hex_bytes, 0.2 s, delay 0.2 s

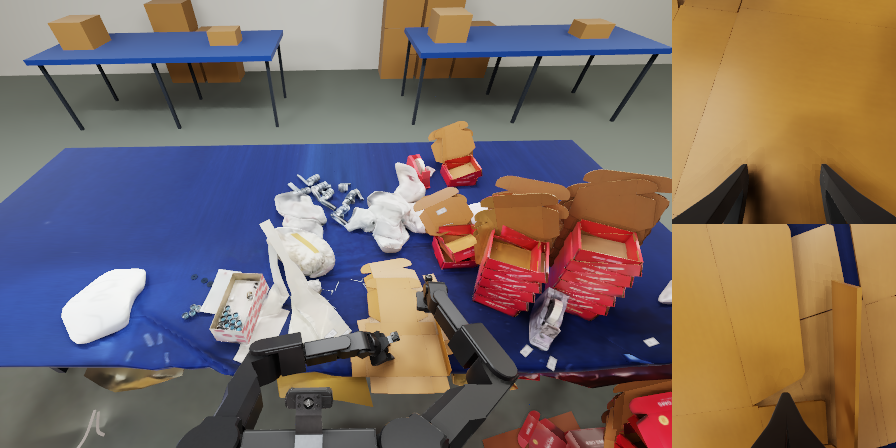R 340 1098 603, 2 100 8, 99 -1 -11, 0. L 180 1128 453, 67 73 14, 19 1 -98, 45. Camera 1146, -1 71 70, 100 2 0

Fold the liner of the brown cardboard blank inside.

7AF9CC801811801800FFF80180080080A7F67F48D8
